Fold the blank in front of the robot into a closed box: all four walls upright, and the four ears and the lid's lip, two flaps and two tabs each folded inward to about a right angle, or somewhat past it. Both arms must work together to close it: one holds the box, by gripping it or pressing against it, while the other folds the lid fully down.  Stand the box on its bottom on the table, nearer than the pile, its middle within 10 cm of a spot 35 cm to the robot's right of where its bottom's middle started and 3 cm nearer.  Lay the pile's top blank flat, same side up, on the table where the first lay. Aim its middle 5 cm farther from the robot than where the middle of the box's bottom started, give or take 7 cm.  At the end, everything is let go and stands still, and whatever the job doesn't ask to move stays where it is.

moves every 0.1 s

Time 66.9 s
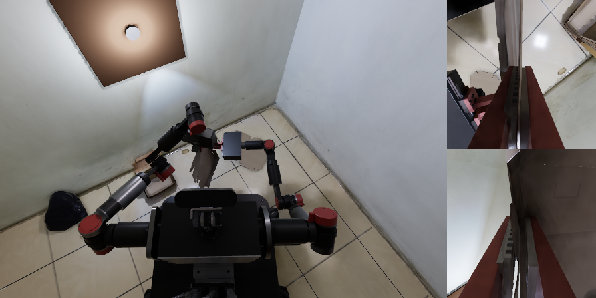C562 R476762394401515506494500400006e566774324 L470739375499600500403499525001e428714351

R490501502502508500500 L500500500500483500500
R490501502501507500500 L500500500500483500500
R495500500500503500509 L500500500500490500500
R500500499500501500510 Le494497503
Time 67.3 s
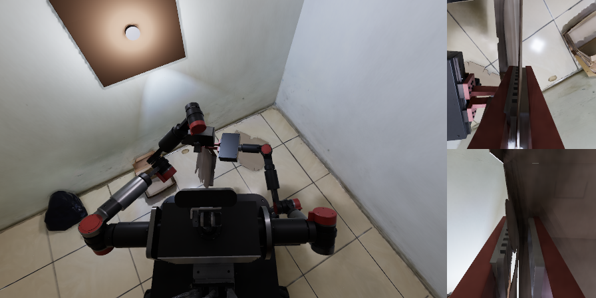C562 R474762394402515514486502401012e564776320 L470739375499600500400499508001e429714350

R506499498500500500505 Le493496504
R511499498
R511499498
R510499498
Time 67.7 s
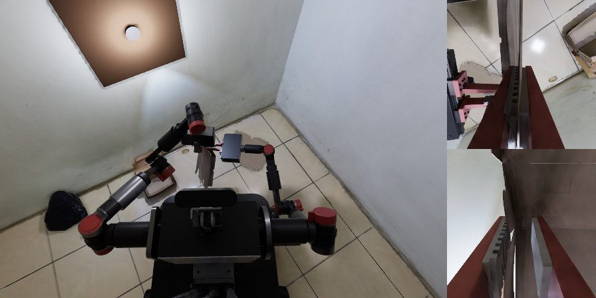C562 R477761393402515513487502401015e566777319 L470740375499600499400499507001e428714351

R509499499
R508499499
R506499499
R506499499
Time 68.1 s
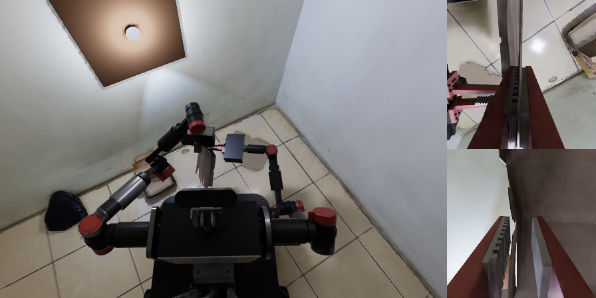C562 R480761392402515513487502401015e567777319 L470740375499600499400499507001e428714351

R506499499
R505499499
R505499499
R505499499
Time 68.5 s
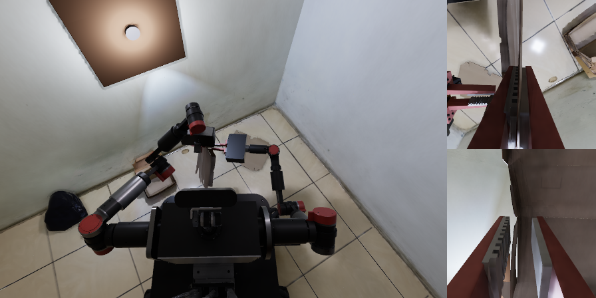C562 R482760392402515513487502401015e569777319 L470740375499600499400499507001e428714351

R504500499
R504500499
R503499500 Le496497502
R503499500 Le496497503
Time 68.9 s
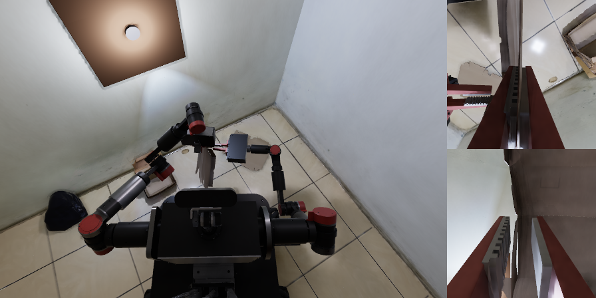C562 R484760392402515513487502401015e570778319 L470740375499600499400499507001e427713351

R503500499
R503500499
R503499500
R503499500
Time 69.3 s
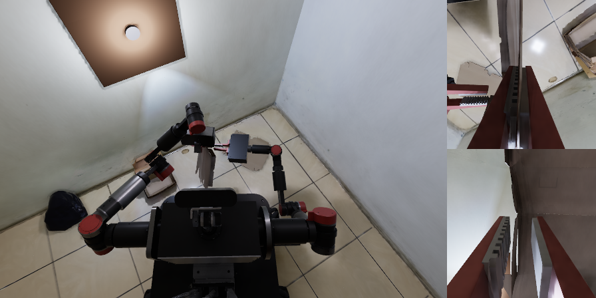C562 R485760392402515513487502401015e570778318 L470740375499600499400499507001e427713351

R503500500
R503500499
R502499499
R502500500
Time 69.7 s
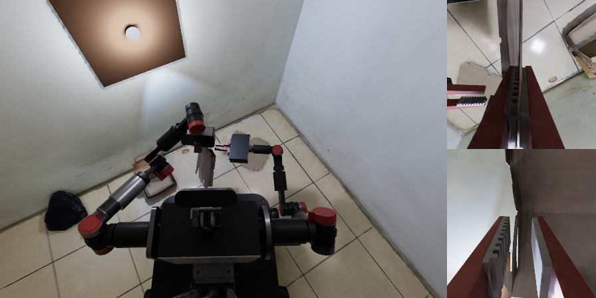C562 R486760391402515513487502401015e571778318 L470740375499600499400499507001e427713351

R503500500
R502499500
hold
hold
hold
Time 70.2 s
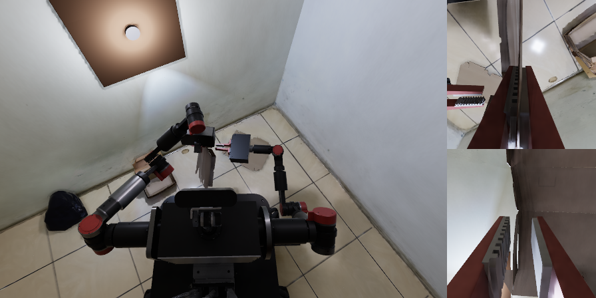C562 R487760391402515513487502401015e571778319 L470740375499600499400499507001e427713351

R502495501499498501540 L500500500500504500500
R505489502498497503540 L500500500500509500500
R505487502498496504531 L500500500500510500500
R505487502498496504519 L500500500500510500500
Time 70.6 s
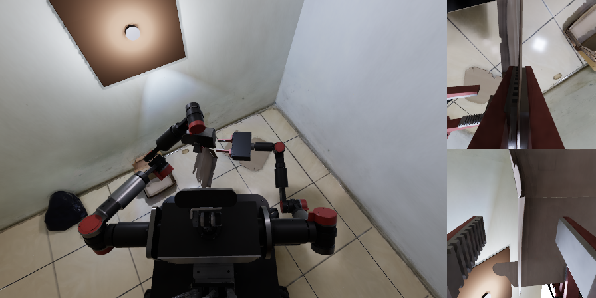C562 R488756392401511508492498400052e572776322 L470740375499600499402500519001e426713352

R505487502498496503507 L500500500500510500500
R505489502499496503500 L500500500500508500500
R505489502499496503500 L500500500500509500500
R505488502498496503500 L500500500500510500500
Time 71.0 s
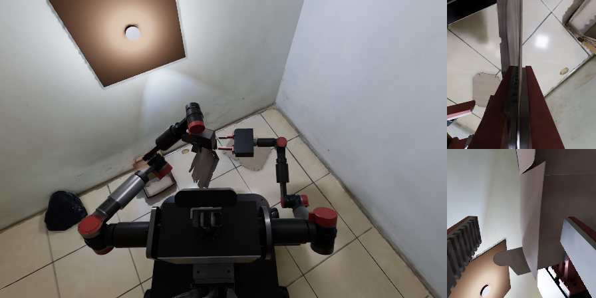C562 R491751393400507502498495400056e572773327 L470740375499600499406500533001e425712352

R505487503498496504500 L500500500500510500500
R505487503498496504500 L500500500500510500500
R505487502498496503500 L500500500500510500500
R505489502498497503500 L500500500500508500500
